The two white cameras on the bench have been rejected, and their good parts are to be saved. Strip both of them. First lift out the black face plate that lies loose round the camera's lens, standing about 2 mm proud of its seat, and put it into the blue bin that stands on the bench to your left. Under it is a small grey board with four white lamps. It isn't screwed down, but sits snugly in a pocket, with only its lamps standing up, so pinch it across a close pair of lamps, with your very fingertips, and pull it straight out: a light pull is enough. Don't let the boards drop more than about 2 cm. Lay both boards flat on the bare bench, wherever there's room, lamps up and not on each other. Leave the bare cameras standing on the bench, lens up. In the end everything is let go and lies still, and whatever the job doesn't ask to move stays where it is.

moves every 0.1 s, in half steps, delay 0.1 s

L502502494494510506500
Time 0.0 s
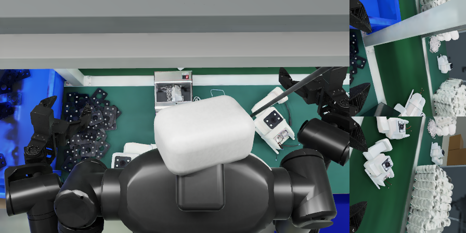C581 R593760338477558578596500528093e582750219 L424759309517560578597503476092e436719179

L505506488491522513500
L507510478483538525500e400428499
L508514470478550531500e376408509
L508516464476556535500
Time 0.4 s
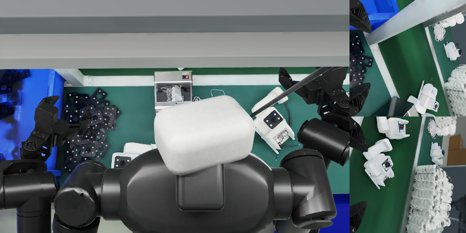C581 R593760338477558578596500528093e582750219 L426761305525568569590511457092e424712179

L506516466476556535500
L508516466476556533500
L510512467476556533500
L510512467476556535500
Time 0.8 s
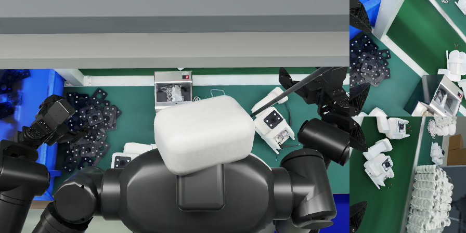C581 R593760338477558578596500528093e582750219 L427764298528585544561519423092e403695187

L512512467476556535500
L514514465476556533500
L514514467476556531500
L516514465480558529500
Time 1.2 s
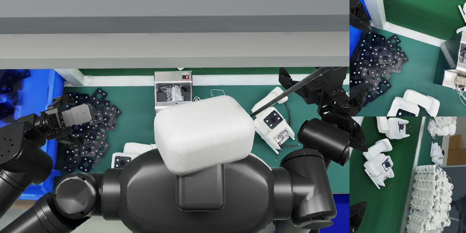C581 R593760338477558578596500528093e582750219 L429767291518597519522515403092e388683204

L520514465481562527500
L530516458485564523500
L534516458489566517500
L539518452491566511500
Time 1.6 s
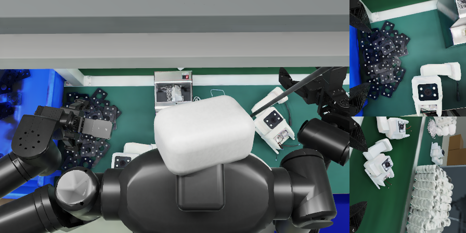C581 R593760338477558578596500528093e582750219 L432769285503600503475504403092e381677219

L540518456494566506500
L544518454496568502500
L544518456498568500500
L542518456498566500500
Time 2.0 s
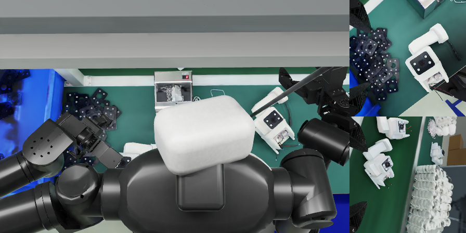C581 R593760338477558578596500528093e582750219 L441773276499600501432500427092e380675225

L542520456498566500500
L542520458498566500500
L542518456498568500500
L540516460498564500500
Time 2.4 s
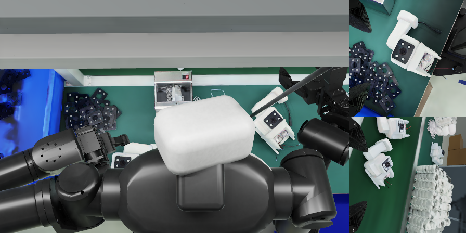C581 R593760338477558578596500528093e582750219 L449776268499600501405500468092e379678231

L538516462498560500500
L529512474498542500500
L519508483498526498500
L508506494500512500500
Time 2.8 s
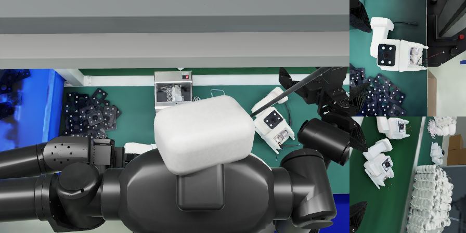C581 R593760338477558578596500528093e582750219 L456779261499600500400499504092e378684241

L500504498
hold
hold
hold
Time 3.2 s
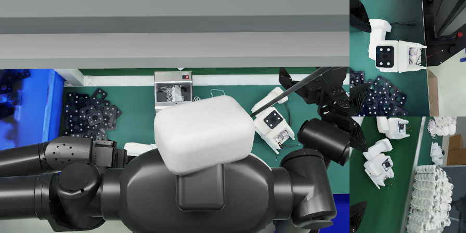C581 R593760338477558578596500528093e582750219 L456779261499600500400499507092e378685243

L500518494500500498468
L503536490500502494468
L501546484498500494473
L501548484498500494488
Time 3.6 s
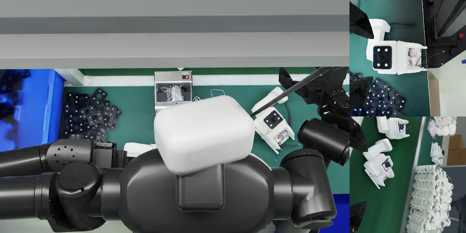C581 R593760338477558578596500528093e582750219 L457784260502600501400502508067e378686242

L501536488
L500524492
L500516498
L500510498
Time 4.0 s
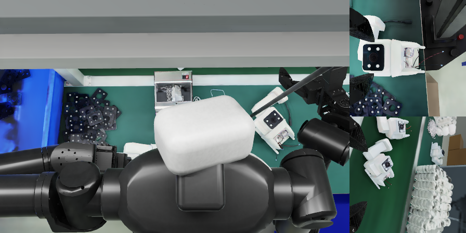C581 R593760338477558578596500528093e582750219 L457790258504600500400504508061e379688244

L500504500
hold
hold
hold
L502502500500500500483
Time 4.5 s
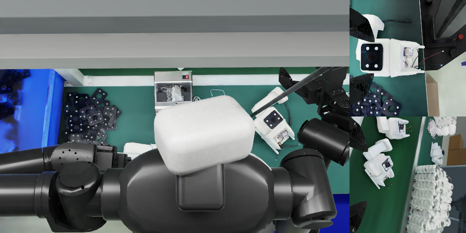C581 R593760338477558578596500528093e582750219 L457791258504600500400504508061e379688244

L502502500500500500483
L500500500500500500487
L500498500500500500492
L500498500500500500492
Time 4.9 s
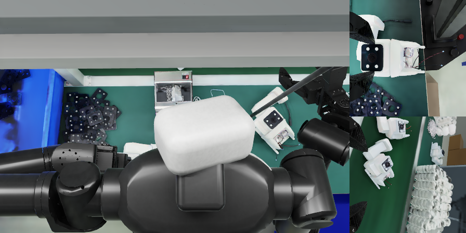C581 R593760338477558578596500528093e584750219 L457791258504600500400504508053e379688244

L500498500500500500492
R500500496498486496500 L498486500
R501502490496470492500 L498474500
R509506483491452486500 L478446509
R511508477489438483500 L459422518502498500490
R515508477489434481500e623442513 L428418546504478504490
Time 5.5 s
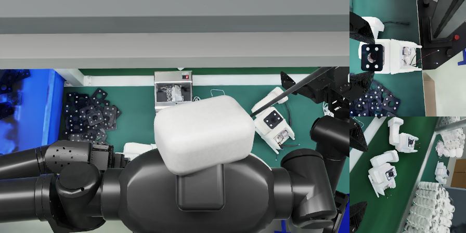C581 R591760336460563567584496555093e596745220 L454784257505600498400505508053e379682237

R515508477489436481500e613436524 L409424561504462506490
R515508475487434481500 L392430574506452508490
R515508477487434481500 L386434576506448508490
R513508479489434483500 L382436575504446508490
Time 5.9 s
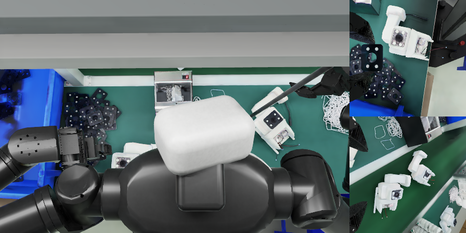C581 R593761330443574536546492588093e618733226 L438769267504600498402503481053e383668216

R509506479489434483500 L380438571502444506490
R507508480491434482500e576404564 L377448567502440506490
R505508480495432482500e568396566 L375458563502436506490
R506514470499432482500 L375472557500432504490
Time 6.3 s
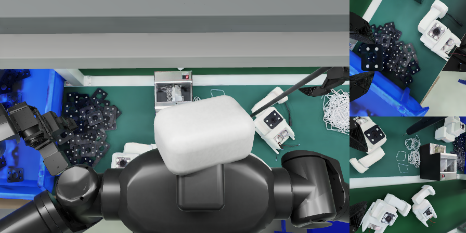C581 R594762326443582503497494600093e632718238 L415757280501600499418501442053e387665208

R498516468503432484500 L377482553500432504490
R490518470511434487500e516454543 L380504547500432502490
R488518471518434491500e514460533 L384520542500434500490
R490520464518432491500 L409558527498452500490
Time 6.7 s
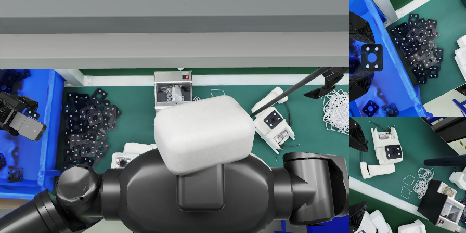C581 R593765319456588483448490585093e638707248 L390756291499600500456500410053e386665210

R488522465520432491500 L433588518500468500490
R482518469520434493500e497498524 L464604504498484498490
R482518469520434493500e499490524 L480604495
R486516469522432491500 L494578492
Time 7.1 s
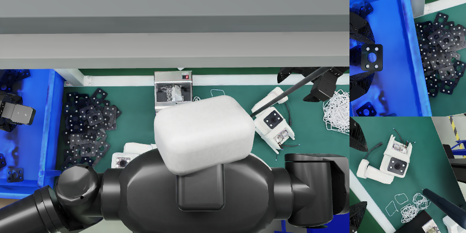C581 R590769312472593478413485548093e637707253 L378772295500600501475501403053e383669217

R484518467522432493500 L496550492
R480518469520432493500 L496522496
R480518469520434493500e499496518 L500508496
R478518469522432495500e501488516
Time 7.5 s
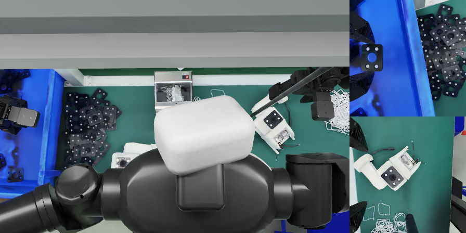C581 R587773305487598483401487498093e636709256 L377781294500600500475500403053e381672221

R486516467522430491500
R482516467520434493500
R480516469518438495500
R485512479514456495500e502492508
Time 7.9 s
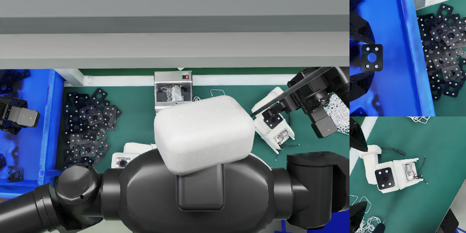C581 R584776299498600495414496450093e635709258 L377781294500600500475500403053e381672221

R487508485508472498500e504484508
R500500496504486498500
hold
hold
